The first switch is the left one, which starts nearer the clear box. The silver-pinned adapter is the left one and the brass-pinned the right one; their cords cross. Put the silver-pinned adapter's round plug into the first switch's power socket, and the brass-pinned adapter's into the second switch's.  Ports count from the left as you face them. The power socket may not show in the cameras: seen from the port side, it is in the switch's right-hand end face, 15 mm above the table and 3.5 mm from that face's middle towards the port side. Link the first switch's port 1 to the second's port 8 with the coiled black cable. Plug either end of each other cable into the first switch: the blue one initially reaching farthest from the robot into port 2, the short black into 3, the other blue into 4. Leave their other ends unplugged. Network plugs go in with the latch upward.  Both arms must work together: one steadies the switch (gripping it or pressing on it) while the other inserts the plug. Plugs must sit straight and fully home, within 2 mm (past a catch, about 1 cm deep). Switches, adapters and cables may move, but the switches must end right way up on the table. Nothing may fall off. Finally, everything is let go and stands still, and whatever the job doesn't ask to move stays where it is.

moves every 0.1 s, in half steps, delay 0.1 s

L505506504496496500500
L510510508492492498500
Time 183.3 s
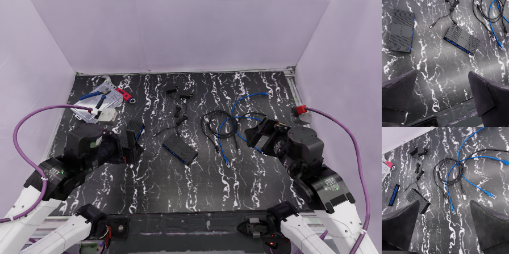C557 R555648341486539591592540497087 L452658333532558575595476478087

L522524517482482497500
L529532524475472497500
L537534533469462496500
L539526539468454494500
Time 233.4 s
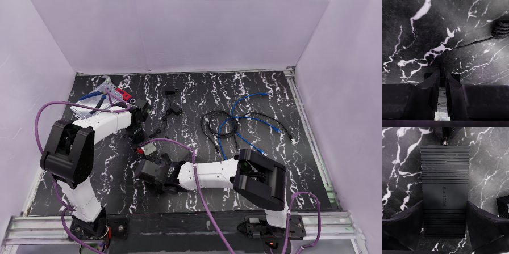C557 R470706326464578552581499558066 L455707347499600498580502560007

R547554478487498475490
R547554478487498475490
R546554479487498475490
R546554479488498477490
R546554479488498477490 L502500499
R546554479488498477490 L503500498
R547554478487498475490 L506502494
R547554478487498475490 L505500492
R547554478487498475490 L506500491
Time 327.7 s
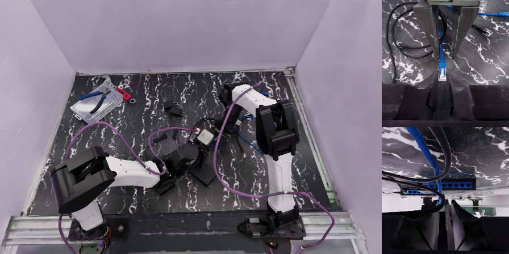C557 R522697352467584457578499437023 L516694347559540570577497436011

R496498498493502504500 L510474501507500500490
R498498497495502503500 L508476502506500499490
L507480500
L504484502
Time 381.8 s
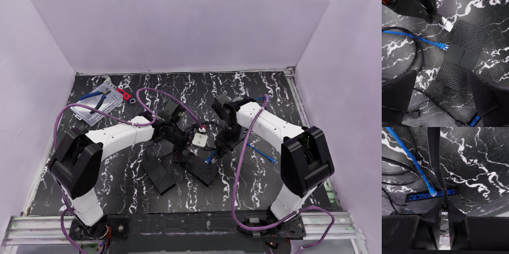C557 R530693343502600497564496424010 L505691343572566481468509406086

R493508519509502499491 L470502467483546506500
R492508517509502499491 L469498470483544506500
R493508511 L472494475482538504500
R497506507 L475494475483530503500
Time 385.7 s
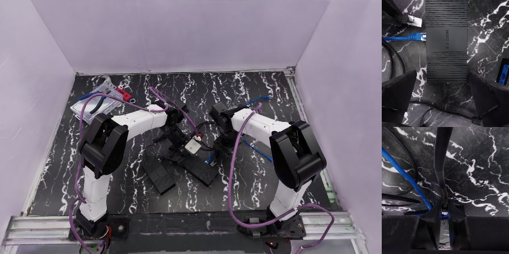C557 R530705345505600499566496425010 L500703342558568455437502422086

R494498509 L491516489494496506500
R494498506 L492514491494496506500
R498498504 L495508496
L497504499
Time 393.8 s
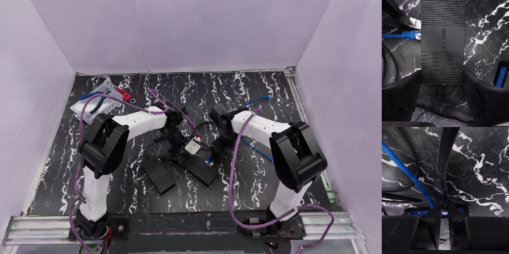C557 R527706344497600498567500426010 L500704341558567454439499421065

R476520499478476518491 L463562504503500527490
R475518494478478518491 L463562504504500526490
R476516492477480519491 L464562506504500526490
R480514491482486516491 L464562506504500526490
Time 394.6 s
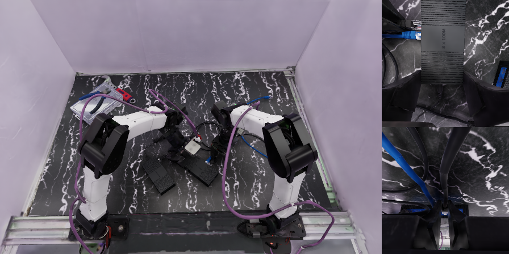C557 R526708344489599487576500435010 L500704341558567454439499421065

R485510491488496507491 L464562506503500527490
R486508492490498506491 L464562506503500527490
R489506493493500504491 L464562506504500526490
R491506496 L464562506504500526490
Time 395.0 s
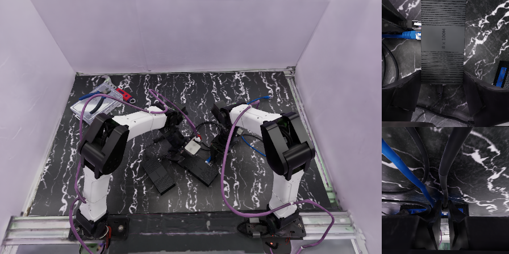C557 R525709344488598483577499436010 L500704341558567454439499421065

R492504495 L464562506504500526490
R493504497 L464562506503500527490
R493502497 L464562506503500527490
R493502497 L464562506503500527490
R486496478492500505491 L465562508504500526490
R478488457484498508491 L465562508504500526490
R472484444479498511491 L469560515506498525490
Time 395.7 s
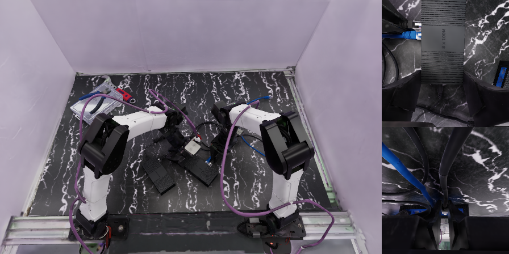C557 R525709344487598482577498436010 L500704341558567454439499421065

R468480430472498513491 L471558521508496524490
R465476421467498516491 L481556538515494517490
R464472412462498519491 L491552553522494512490
R467470417464498518491 L492552555520492513490
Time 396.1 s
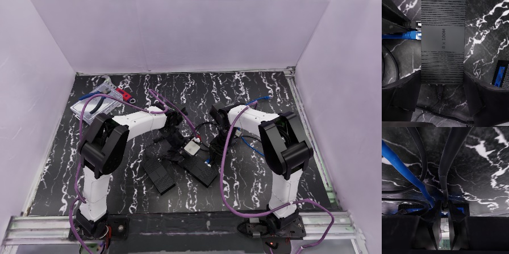C557 R524709342487597480577497437010 L499704340558567454438499421065

R466468420464498518491 L492552555520492513490
R464470423467498518491 L492552555520492513490
R462470427469498519491 L492552555520492513490
R465472425468498517491 L492552555520492513490
R470474422467498516491 L493552556520492513490
R472474418465498515491 L493552556520492513490
R476472413462498512491 L493552556520492513490
R472470418465498515491 L493552556522492512490
R470470422467498516491 L493552556522492512490
R480478449479498511491 L483554534513494518490
R488486470488500507491 L476556518507496522490
R490488473490500506491 L474556514505496523490
R495492489495500503491 L476548510504496521490
R501494502501500502491 L479542508503496520490
R506498510504500500491 L481538507502498518490
R509500518508502497491 L482534504501498516490
R510500520510502496491 L484532505502498515490
R509500518508502497491 L487526506501498513490
R508500516508502497491 L490522506502498511490
R508500516508500497491 L492516505501498509490
R507498515506500499491 L497512507501498506490
R507498512506500499491 L498508508503498505490
R507498512 L498508508503498505490
R507498512 L498508508503498505490
R507498512 L498508508503498505490
R507498512 L498508508503498505490
R507498512 L498508508503498505490
R506498510 L498508508503498505490
R504498510 L498508508503498505490
R504498510 L498508508503498505490
R503498508 L498508508501498506490
R503498508 L498508508501498506490
R503498508 L498508508503498505490
R503498508 L498508508503498505490
R501498506 L498508508503498505490
R501498506 L498508508503498505490
R501498506 L498508508503498505490
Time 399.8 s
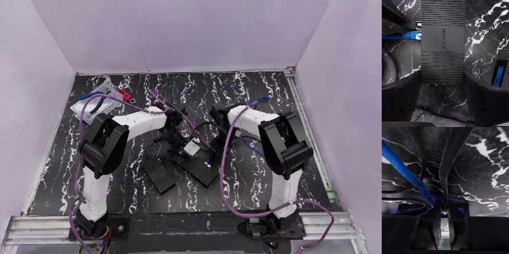C557 R523709342486597480578498437010 L499704340557567453438499422065

R501498506 L498508508503498505490
R501500506 L498508508503498505490
R500500504 L497508507503498505490
L497508507503498505490
L497508507503498505490
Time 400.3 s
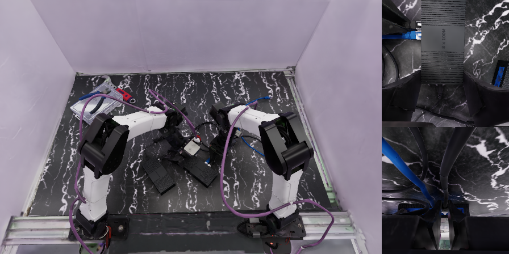C557 R524709342487597481578498437010 L499704340558567453438499421065

L497508507503498505490
L496508505501498506490
R498500501500502500514 L496508505501498506490
R500500500500500500505 L496508505501500506490
R501500502 L496508505503500505490
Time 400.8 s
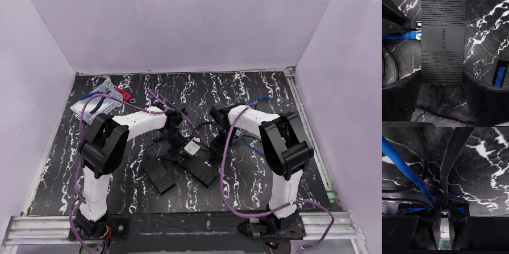C557 R524709342488597481578497438014 L499704340558567454438499421065

R499500506 L496508505503500505490
R505492511 L496508505503500505490
R508482516 L496508505503500505490
R513462518499496503500 L496508505
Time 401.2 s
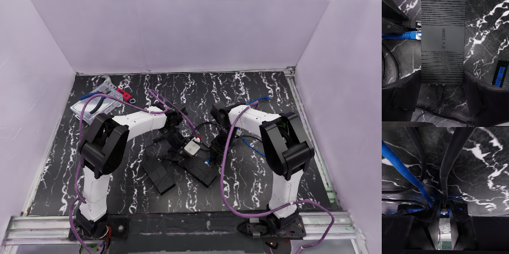C557 R525708343488598482578498437015 L499704340558567454438499421065

R515446512498492501500 L496506505
R527446502496480500500 L498506504
R540450492494470499500 L498506504
R554464485493456497500 L498506504
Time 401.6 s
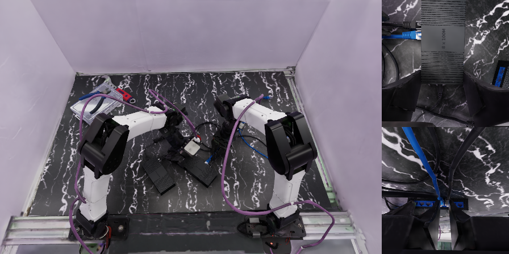C557 R527702348486598485580502440015 L499704340558567454438499421065

R564476481492448495500 L498506504
R567480482495442496500 L498506504
R569482483495438496500 L498506504
R568482484496436498500 L498506504
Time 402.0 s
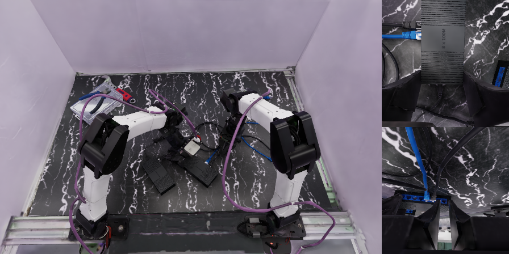C557 R535699348490598483590502457015 L499704340558567454438499421065

R569480485496436498500 L498506504
R568482488496436498500 L498506504
R569482490499436498500 L498506504
R569486490499434498500 L498506504
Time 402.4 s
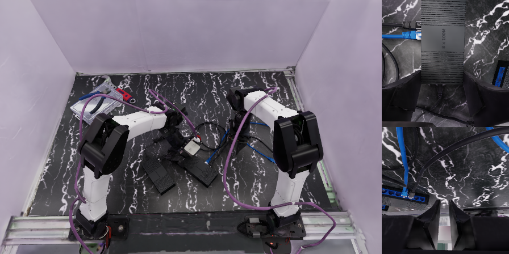C557 R544697348495598481599502483015 L499704340558567454438499421065

R567490491499434498500 L498506504
R569496490496434498500 L498506504
R570504487493436497500 L496506505
R572508483493436497500 L498506504
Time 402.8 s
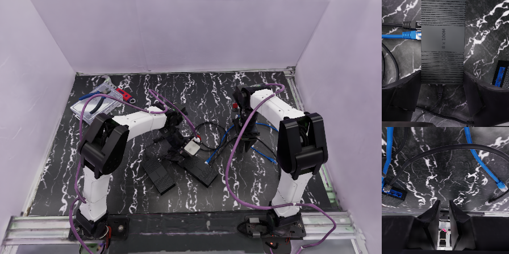C557 R553695349499599485599502512015 L499704340558567454438499421065

R571512482493436497500 L498506504
R570510487496434498500 L498506504
R566512496499434498500 L498506504
R564514500500436500500 L498506504
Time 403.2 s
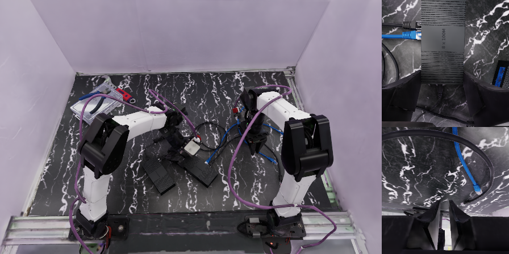C557 R563696348505599484592502538015 L499704340558567454438499421065

R558514502500442500500 L498506504
R548512501500452500500 L498506504
R538512500499458498500 L498506504
R531510500497464499500 L498506504
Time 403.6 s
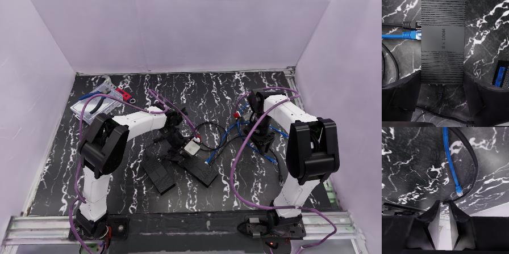C557 R571697348508599487580501559015 L499704340558567454438499421065

R525512499497468499500 L498506504
R524510497497474499500 L498506504
R521510496497476499500 L498506504
R521510496497478499500 L498506504
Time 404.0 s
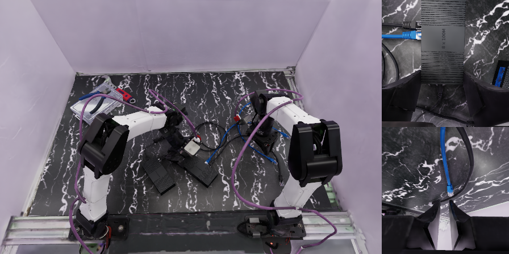C557 R575698349509599489572501570015 L499704340558567454438499421065

R520510497496478500500 L498506504
R516510495496482500500 L498506504
R508508495496488500500 L498506504
R503508493496492500500 L498506504
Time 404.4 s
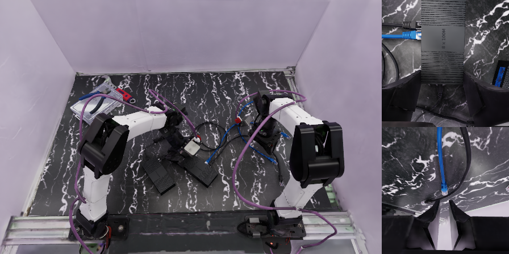C557 R578698349510599491566500575015 L499704340558567454438499421065

R500508493496496500500 L498506504
R501508490 L498506504
R501508490 L498506504
R499508491 L498506504
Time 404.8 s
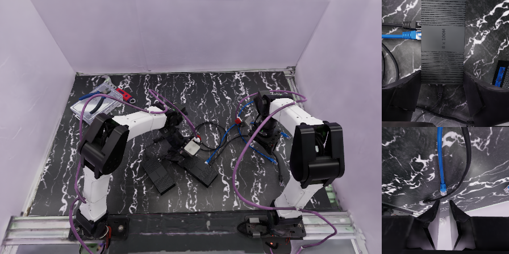C557 R578698349510599491564501577015 L499704340558567454438499421065

R500504496 L498506504
R499502498 L498506504
L498506504
L498506504
L498506504
L498506504
L498506504
L498506504
L498506504
L498506504
L498506504
L498506504
L498506504
L498506504
L498506504
R499510498500500500504 L498506504
R499518498 L498506504
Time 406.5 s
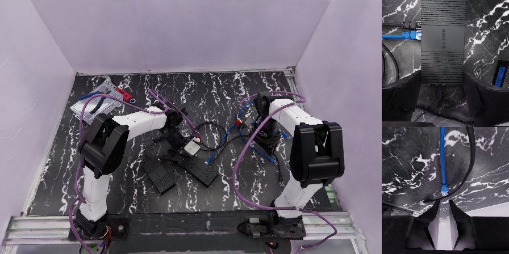C557 R578699348510599490564502577015 L499704340558567454438499421065

R499530498 L498506504
R500538500 L498506504
R500540504 L498506504
R498532508 L498506504
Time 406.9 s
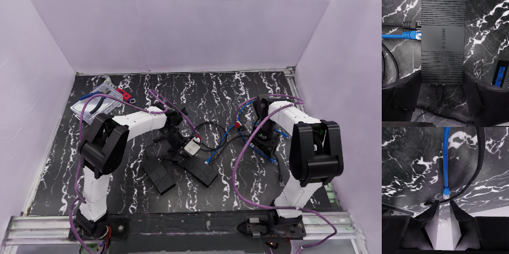C557 R578702347510599487564503577018 L499704340558567454438499421065

R497526511 L498506504
R497524511506498501500 L498506504
R499524510 L498506504
R500526507 L498506504
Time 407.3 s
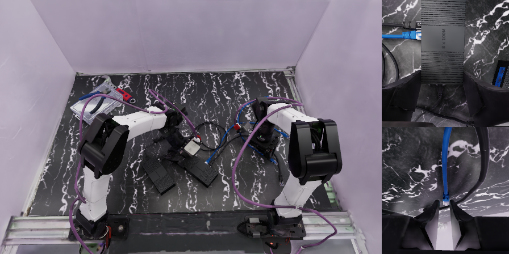C557 R578706347510599488564503577018 L499704340558567454438499421065

R500520507 L498506504
R500518507 L498506504
R500514507 L498506504
R499512506 L498506504
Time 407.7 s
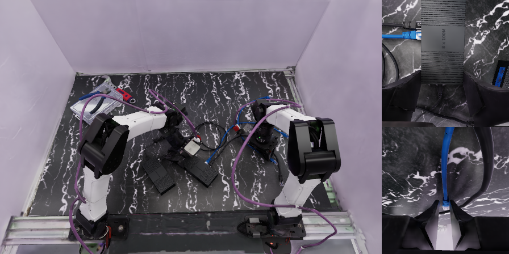C557 R578708347510599488564503577018 L499704340558567454438499421065

R499510506 L498506504
R499508506 L498506504
R499506506 L498506504
R499506506 L498506504
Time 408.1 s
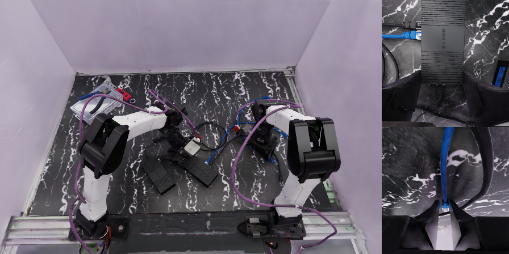C557 R578709347510599488564502577018 L499704340558567454438499421065

R499504503 L498506504
R499504503 L498506504
L498506504
L498506504
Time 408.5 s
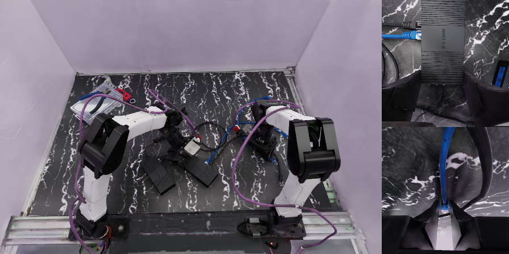C557 R578710348510599489563502577018 L499704340558567454438499421065

L498506504
L498506504
L498506504
R499500498500500500482 L496510505501500506490
R499500498500500500482 L493512504501500506490
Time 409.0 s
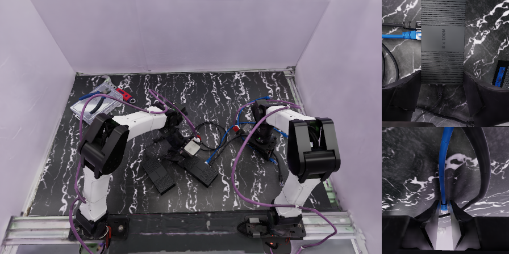C557 R578710348510599490563502577014 L499704340558567454438499421065

R499500498499500498489 L489520505502500511490
R502500499500502500491 L485526502501500513490
R502496499500502500491 L479536501502500518490
R502494499500502500491 L473544503503500520490
R494482499500504500491 L471552502503500524490
R493470500500508500491 L465558501503500527490
R481462500503520501491 L462560500501500528490
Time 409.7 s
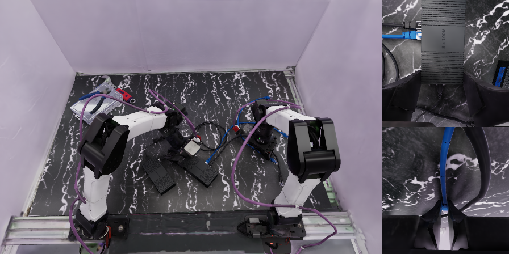C557 R578710348510599489563502577010 L499704340558567454438499421065

R472454504506532499491 L461564498502500529490
R459458507509544499491 L461562498502500529490
R448462507512552500491 L461562498502500529490
R444466504513558501491 L461562498502500529490
